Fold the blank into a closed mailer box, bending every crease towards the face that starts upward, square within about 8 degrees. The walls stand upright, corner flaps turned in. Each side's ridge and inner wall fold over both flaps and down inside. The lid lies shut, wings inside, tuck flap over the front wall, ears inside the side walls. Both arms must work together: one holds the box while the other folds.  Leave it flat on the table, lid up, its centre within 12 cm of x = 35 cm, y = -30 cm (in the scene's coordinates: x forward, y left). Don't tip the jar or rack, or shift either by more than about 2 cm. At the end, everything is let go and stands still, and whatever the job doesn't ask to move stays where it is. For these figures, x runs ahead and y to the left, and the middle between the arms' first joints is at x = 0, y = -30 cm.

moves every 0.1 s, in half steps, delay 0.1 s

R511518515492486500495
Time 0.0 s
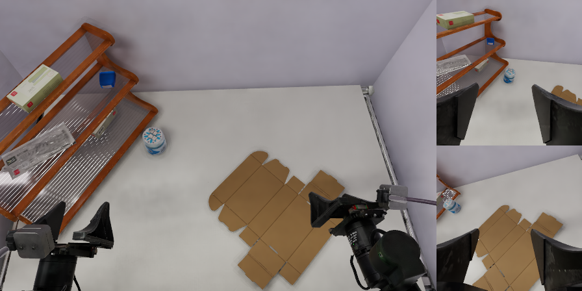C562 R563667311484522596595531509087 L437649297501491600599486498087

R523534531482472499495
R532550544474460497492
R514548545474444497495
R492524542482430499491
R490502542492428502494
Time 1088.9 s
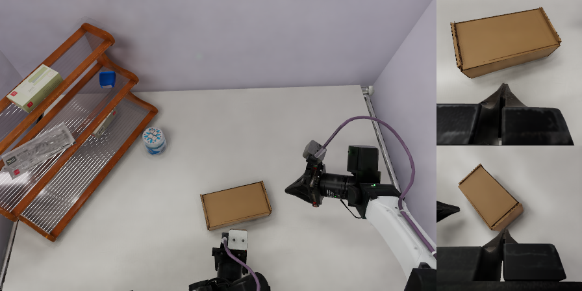C562 R546699324415545529542523588000 L513717296509535593600495492000

R513490483508492510500
R515490483508494510500
R515490485508494510500
R513490485508494510500
R513490485508494510500
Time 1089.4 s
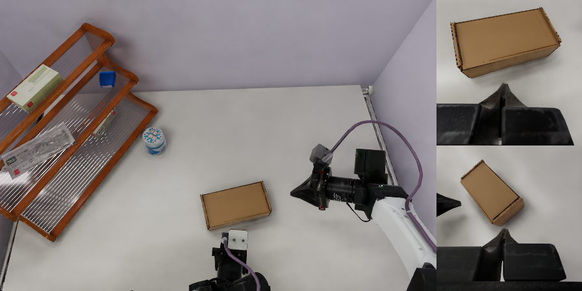C562 R550699322414544528540523589000 L513717296509535593600495492000

R511490484508494510500
R505490488506494510500
R498488490506494510500
R496488492506494510500
R494488494506496508500
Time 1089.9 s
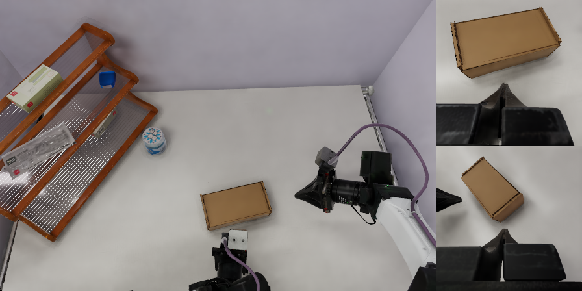C562 R552699321414543528540523589000 L513717296509535593600495492000

R496488496506496508500
R496490498506496508500
R498490500506498506500
R498494500
hold
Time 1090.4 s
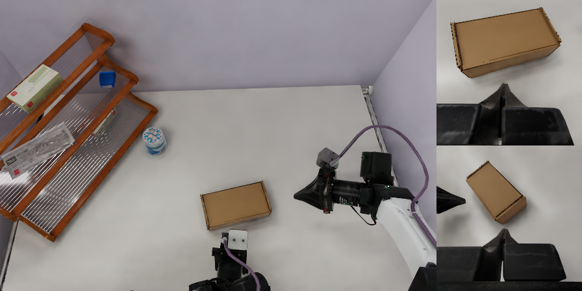C562 R551698320412539526537523590000 L513717296509535593600495492000

R500498504
R502498506
R502500504
hold
hold
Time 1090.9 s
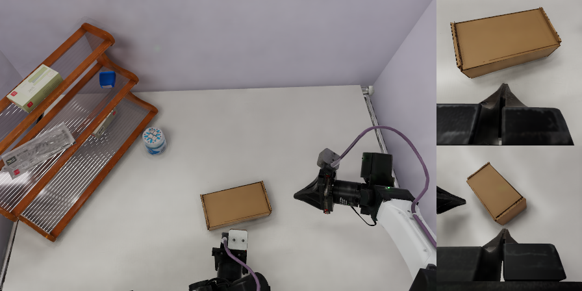C562 R551698320411538527537521591000 L513717296509535593600495492000

hold
hold
R510494500500504496522 L492486492500500500515
R518486501500508494522 L487470483500500500515
R526480501500510492539 L479456475500500500528
R532478499500512490523 L475440473502498498516
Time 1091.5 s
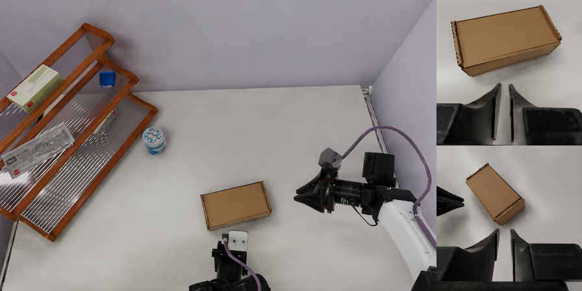C562 R552696320412538529538520590024 L512717295509535593600496492016

R532480499499514488537 L461434476498502500530
R534480502499514486523 L449436478494504504521
R532478503499514484537 L443442481490508506533
R530480505499514486523 L449454480486510507520
R528480509499512486516 L457474480484512509514
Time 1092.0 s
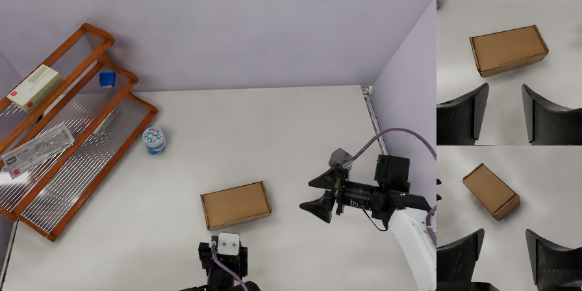C562 R557693319416541535545517588078 L508701291512534593599491490061

R524484509499510488500 L465500484485510513500
R518488511498506490500 L470504489487510511520
R512492509498504492500 L476502489488508509520
R510492508498504494500 L478496491490508508514
R510492510498504494500 L480492491490508506500
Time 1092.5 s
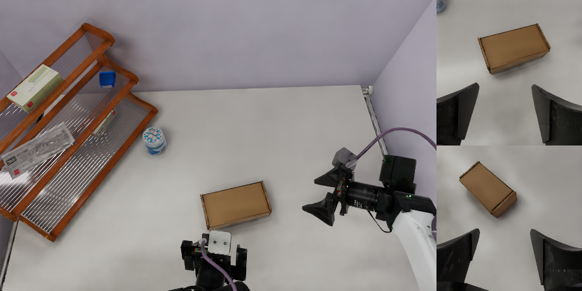C562 R559691319418543537548516586086 L503697289514539591599493487087

R510492510500504494500 L484490493492508504500
R508492510500504494500 L484488495492508504500
R506498506 L486486495492508504500
R504502502 L488488495494508504500
L494490496494506504500
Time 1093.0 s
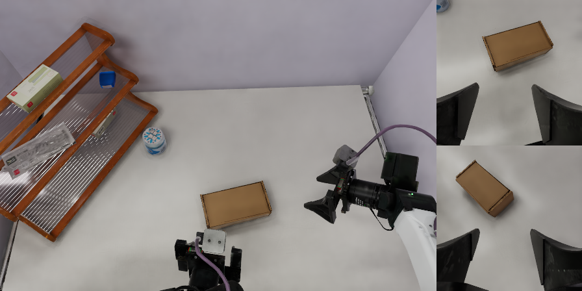C562 R560690320420545539549514586086 L500695288515542590599494486087

L498492498496506502500
L500494500496506502500
L504492500496506500500
L504492502
L504490502
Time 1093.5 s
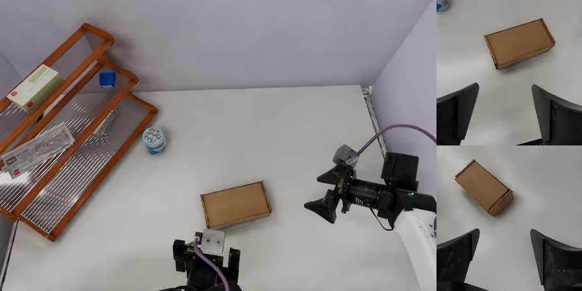C562 R560690320420546539550515585086 L499695287515543589599496485087

L504490502
L504490500
L504494500
hold
hold
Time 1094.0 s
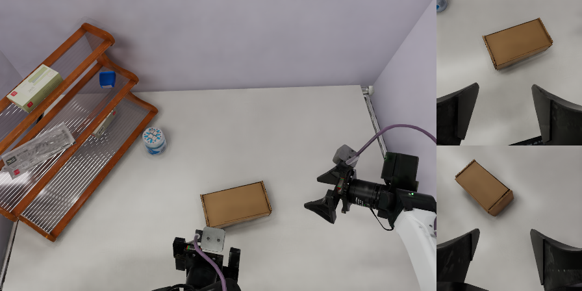C562 R560690320420546539550515585086 L499694287518544588598495483087

hold
hold
hold
hold
hold
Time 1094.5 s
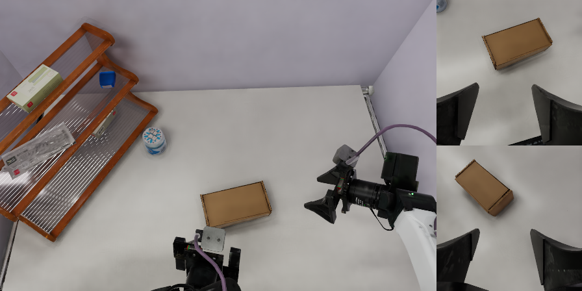C562 R560690320420546539550515585086 L499693287518544588598495483087

hold
hold
hold
hold
hold
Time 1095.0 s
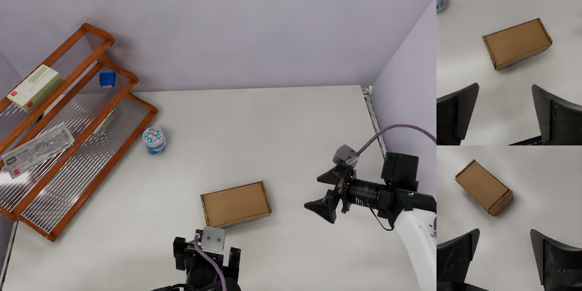C562 R560690320420546539550515585086 L499693287518544588598495483087

hold
hold
hold
hold
hold
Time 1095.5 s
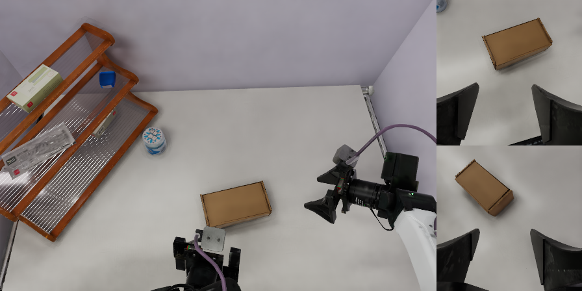C562 R560690320420546539550515585086 L499693287518544588598495483087

done
